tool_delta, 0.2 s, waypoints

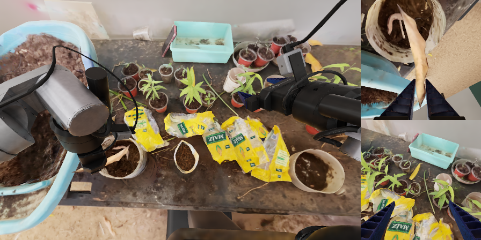R 221 411 251, -32 64 70, 91 0 42, 103. L -261 489 30, -22 92 -31, 55 -15 -82, 21. Camera 732, 0 94 33, 100 0 0

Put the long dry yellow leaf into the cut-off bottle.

R500500500501500500501 L512495530496488500496
